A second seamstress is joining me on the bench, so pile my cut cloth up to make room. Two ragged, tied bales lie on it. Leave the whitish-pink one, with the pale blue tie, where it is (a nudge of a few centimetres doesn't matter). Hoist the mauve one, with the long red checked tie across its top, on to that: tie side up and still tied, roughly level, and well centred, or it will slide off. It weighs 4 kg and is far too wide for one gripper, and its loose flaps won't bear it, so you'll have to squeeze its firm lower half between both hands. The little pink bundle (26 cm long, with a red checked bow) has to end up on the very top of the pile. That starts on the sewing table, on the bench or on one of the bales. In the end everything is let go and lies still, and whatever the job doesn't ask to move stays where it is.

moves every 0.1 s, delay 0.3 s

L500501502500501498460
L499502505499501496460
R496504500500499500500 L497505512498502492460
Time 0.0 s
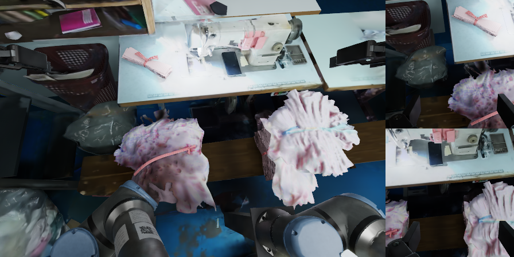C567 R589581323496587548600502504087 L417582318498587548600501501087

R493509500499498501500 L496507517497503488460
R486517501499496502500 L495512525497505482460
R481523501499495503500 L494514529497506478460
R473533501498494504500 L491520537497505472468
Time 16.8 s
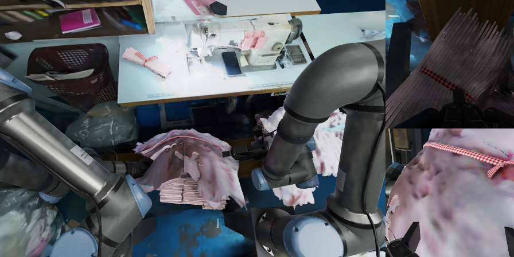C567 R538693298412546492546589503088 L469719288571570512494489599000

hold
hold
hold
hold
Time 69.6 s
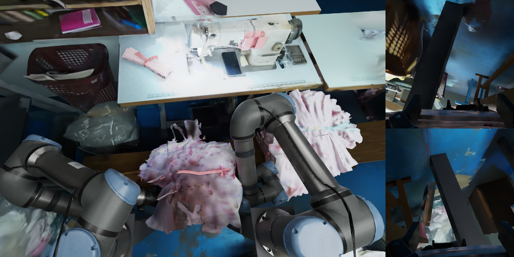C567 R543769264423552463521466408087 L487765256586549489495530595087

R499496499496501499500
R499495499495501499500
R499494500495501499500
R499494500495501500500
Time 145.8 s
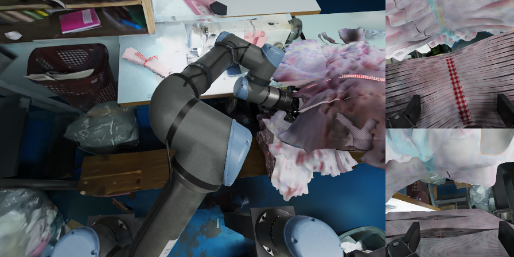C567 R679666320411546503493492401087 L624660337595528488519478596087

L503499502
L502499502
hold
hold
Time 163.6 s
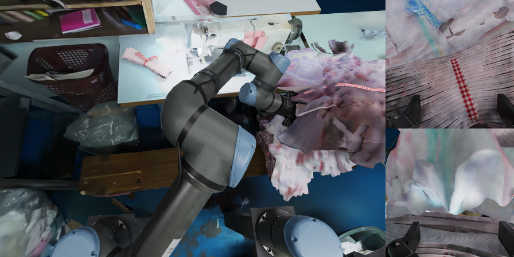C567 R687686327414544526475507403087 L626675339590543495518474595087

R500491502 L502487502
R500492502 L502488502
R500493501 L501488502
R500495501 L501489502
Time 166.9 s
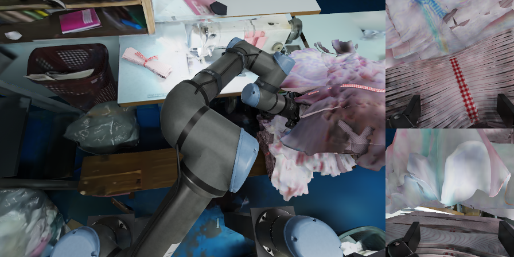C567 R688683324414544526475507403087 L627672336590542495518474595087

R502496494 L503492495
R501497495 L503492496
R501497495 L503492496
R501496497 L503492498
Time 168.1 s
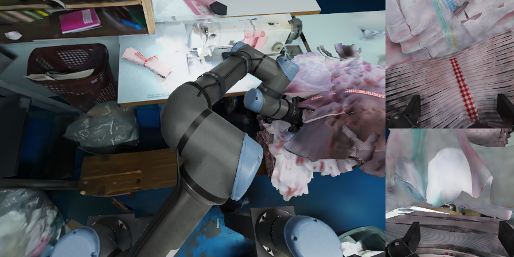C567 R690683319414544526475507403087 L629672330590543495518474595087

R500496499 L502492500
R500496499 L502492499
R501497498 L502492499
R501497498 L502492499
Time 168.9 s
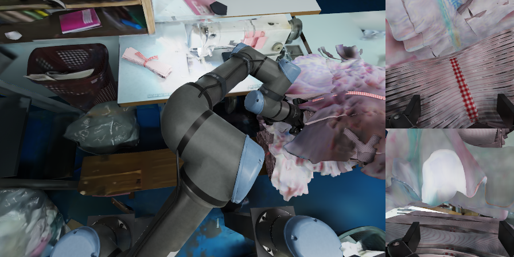C567 R690683317414544526475507403087 L629672329590542495518474595087

R501497499 L502492500
R500497500 L502492501
R500496500 L502492501
R500496501 L502492501
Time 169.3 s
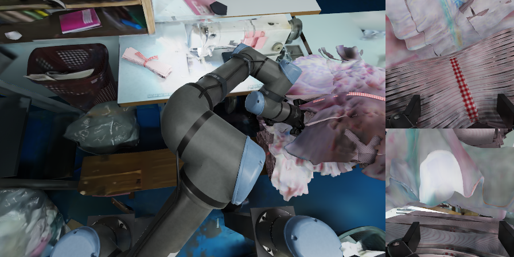C567 R691683316414544526475507403087 L630672328590543495518474595087

R500496501 L502492501
R500496501 L501492501
R500496501 L501492502
R500496501 L501492502
R500497501 L502491502
R500497501 L502492502
R500497501 L502492502
R500497501 L502492502
R500497501 L502492502
R500497501 L502492502
R500497501 L501493502
R500497501 L501493502
R500497501 L501493502
R500497501 L501493502
R500497501 L501493502
R500498501 L501494502
L501495502
R500500501 L501496502
R500501501 L501497501
R500502501 L501499501
R499503501 L501500501
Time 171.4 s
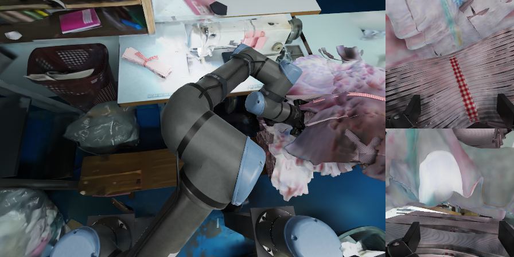C567 R691683316414544526475507403087 L630672328590542495518474595087

R499503501 L501500501
R499503501 L501500501
R499503501 L501501501
R499503501 L501501501
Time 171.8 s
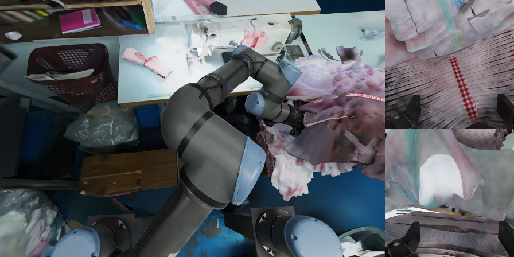C567 R691684316414544526475508403087 L630673328591542495518473595087

R499503501 L501501501
R499502501
R499502501 L501501501
R499502501 L501502501
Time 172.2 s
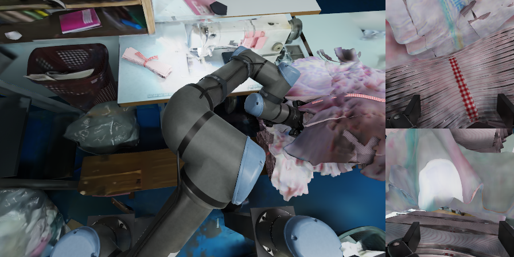C567 R691685316414544526475508403087 L630674328591542495517473595087

R499503501 L501502501
R499502500 L500502500
R499502500 L500502500
R499502500 L500502500
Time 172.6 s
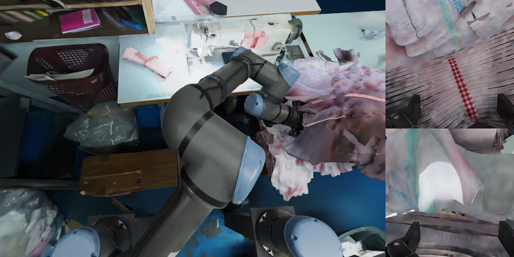C567 R691686316414544526475508404087 L630675328591542495517473595087

R499502501
R499502501 L500502500
R500503501 L500502500
R499503501 L500503500
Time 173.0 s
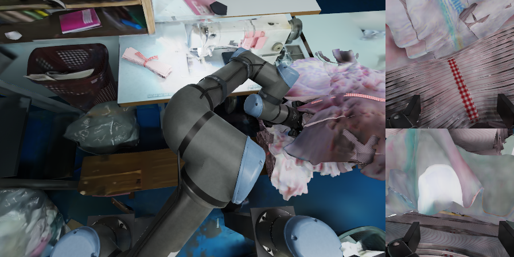C567 R691687316414544526475508404087 L630675328591542495517473595087

L500502500
R500501500 L500502500
R500501500 L500503500
L500502500
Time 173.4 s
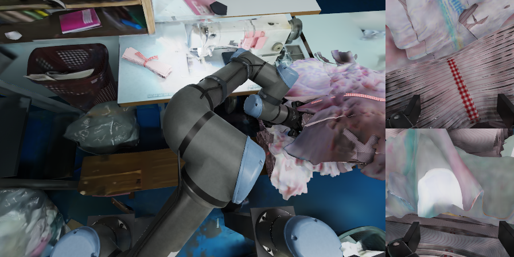C567 R691688316414544526475508404087 L630676328591542495517473595087

R500501500 L500502500
L500502500
hold
hold
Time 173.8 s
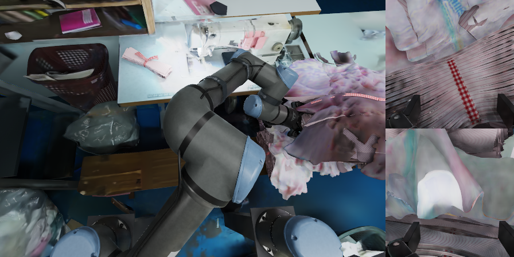C567 R691688316414544526475508404087 L630677328591542495517473595087

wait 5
R500501500
hold
R500502500 L500501500
R500503500 L500502500
R501504500 L499503500
R501504500 L499503500
R501504500 L499503500
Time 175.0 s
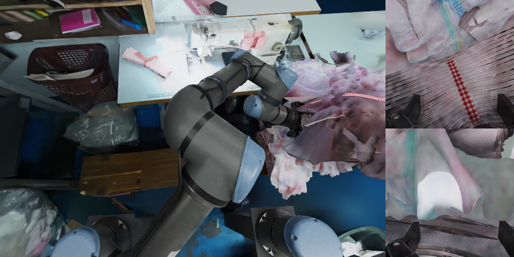C567 R691689316414544526475508404087 L630677328591542495517473595087

R501503500 L499502501
R501503500 L499502501
R501503500 L499502501
R501503499 L499502501
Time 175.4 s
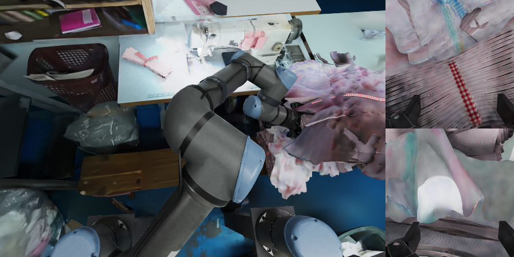C567 R691690316414544526475508403087 L630678328591542495518473595087

R501503499 L499502502
R501503499 L499502501
R501504499 L499502502
R502504499 L499502502
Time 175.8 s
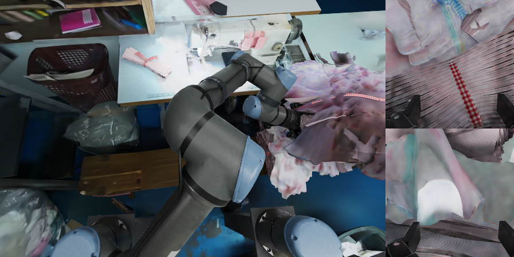C567 R691690316414544526475508403087 L630678328591542495518473595087

R502504499 L499502501
R502503499 L499501501
R501503499 L499501501
R501503499 L499501502
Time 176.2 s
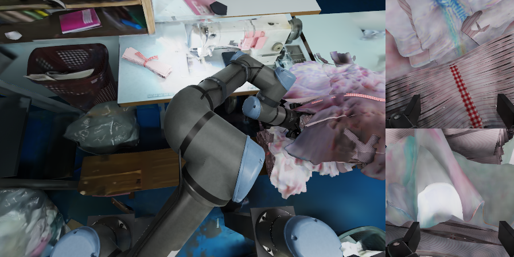C567 R691691316414544526475508403087 L630679328591542495518473595087

R501502499
R501502499
hold
hold
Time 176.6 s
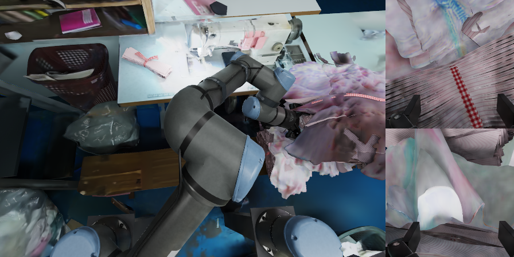C567 R691692316414544526475508403087 L629680328591542495518473595087

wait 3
R501500499 L499500500
L498500500
R504500499 L495500500501500501500
R505500499500501501500 L493499500
R509500498 L490498502
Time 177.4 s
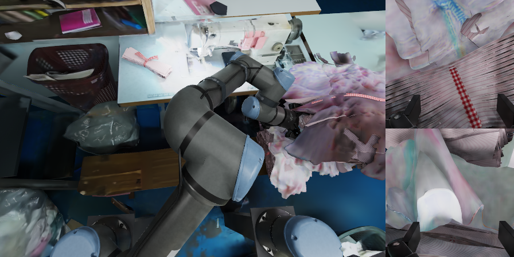C567 R692692316414544526475508403087 L629680328591542495517473595087

R510500497 L487498503
R513500497 L484498504
R515499497 L481499505
R518498497500500499500 L477500506500500499500
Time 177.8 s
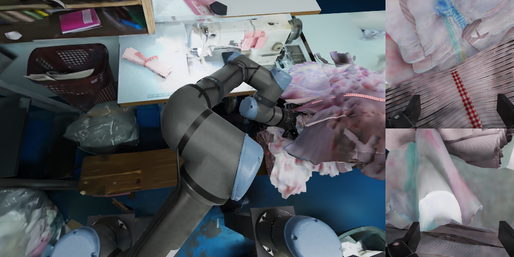C567 R694693315414544527474508404087 L626681328590543496518472594087

R521498496 L474500508
R523497496500499498500 L471499508
R525495495500499497500 L469499508
R525492495500499496500 L465498506
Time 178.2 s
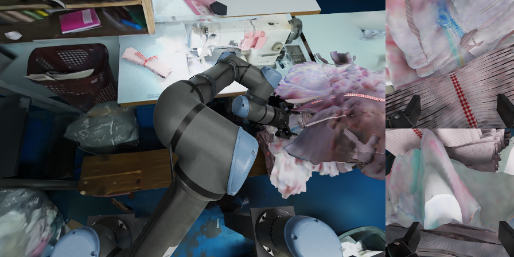C567 R700692314414544527474508404087 L619682330591542496518472594087

R526490494499500496500 L462497506
R525486494499500496500 L459495504501500501500
R524482493498501496500 L458493502501500503500
R522476493497502495500 L455491497501499505500
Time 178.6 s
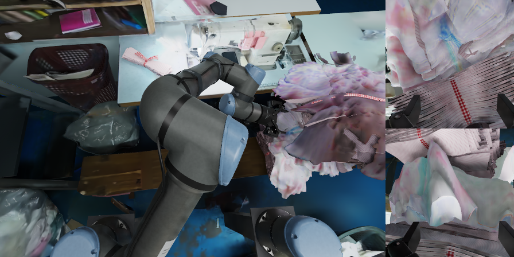C567 R709690313416548526475509403087 L607682333591542496517472595087

R520472493496503494500 L453489495501499506500
R517466494496503493500 L449487493502499508500
R516462494496503492500 L448486492502500509500
R513458495496502491500 L445484489502500509500
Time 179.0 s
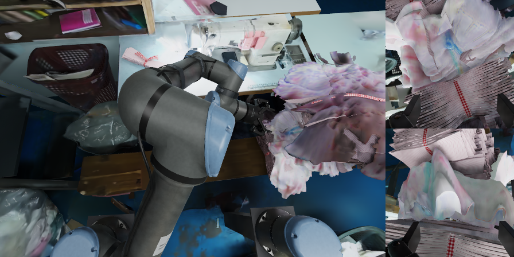C567 R717684310419553526474507404087 L591680333589546496518472594087

R510455496496502490500 L444484488502501509500
R506453499497500488500 L442482486503501510500
R502453501498499487500 L440481485503501510500
R498453504499496486500 L438479484503501510500
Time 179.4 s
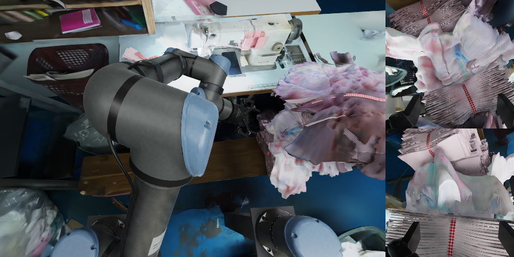C567 R723670308426562525472505404087 L571676329583555498521473594087

R495453506501495485500 L438479484502501510500
R492454511503490483500 L438480483502501510500
R490454514504487481500 L438480482502501509500
R487455519505482479500 L437481482503501508500
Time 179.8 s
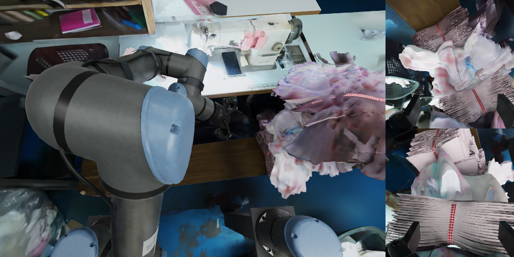C567 R724654308436574522475507403087 L549669324575566498526473593087

R484455521506480478500 L438481481502501508500
R480456525508477478500 L439482481502501508500
R478456527508475478500 L440483481502501508500
R474457530508472477500 L441485482502501508500
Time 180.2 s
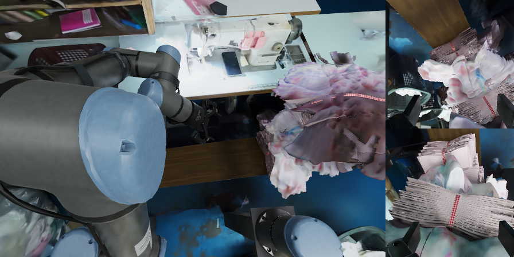C567 R720638314453586517495516401087 L526663317567574499530474592087

R471457532507471477500 L442486482502500507500
R466458534507470477500 L444487483502499507500
R463458535507469478500 L444488484502499506500
R457459535506469479500 L445490486501498506500
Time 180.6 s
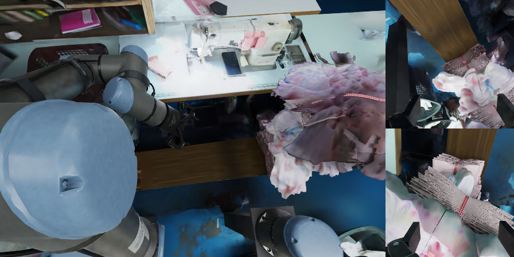C567 R712622324474596514532522408087 L504657310560580500534475591087

R453460536506469480500 L446492487501498505500
R446463535505470481500 L447493489501496506500
R443465534505471482500 L447494491501496506500
R437469531505473485500 L446495493501495505500
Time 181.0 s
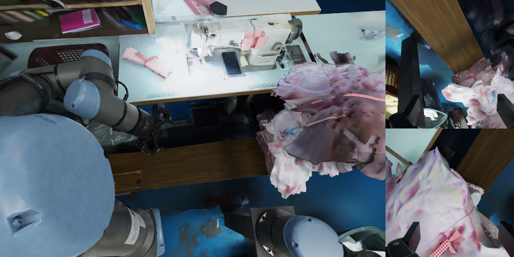C567 R698608336495599516570515430087 L484653304553585503534476591087

R434472530505475487500 L446496494501495505500
R428477526504477489500 L447497494501494505500
R425479524504479490500 L449497494501493505500
R422485519504480493500 L451497493501493504500
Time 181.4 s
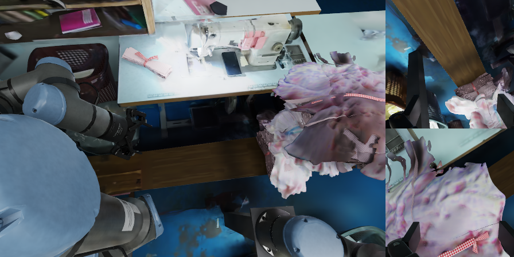C567 R677596348509597523592501460087 L464651301547588506530477592087

R421488517504481495500 L452497493500493504500
R420492513503483497500 L454498492500494504500
R419494511502484498500 L457499492500494504500
R419499508501486499500 L461499492500494503500
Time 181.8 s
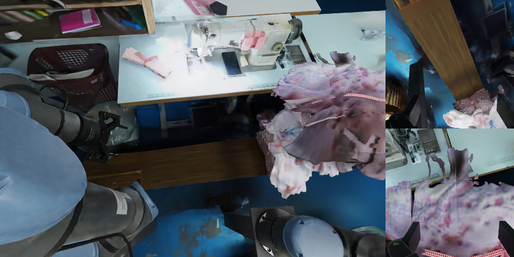C567 R650589357513594531599491485087 L446650299541590511524478595087

R418501507501486500500 L465499491500494503500
R419504505500487501500 L471499492500495502500
R419505505500487502500 L475499493500496502500
R421508504499488502500 L484499495
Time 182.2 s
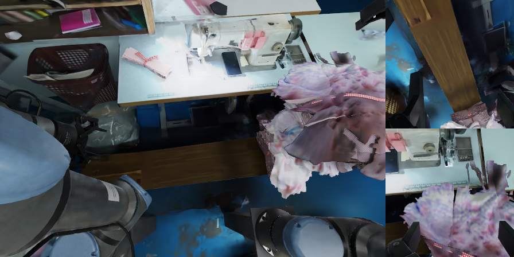C567 R620588361508593535599489505087 L430650296536592514517479596087

R421509504498488503500 L488499497500498501500
R421510504498489503500 L495499499
R421512505497489503500 L497500500
R421514508497489503500
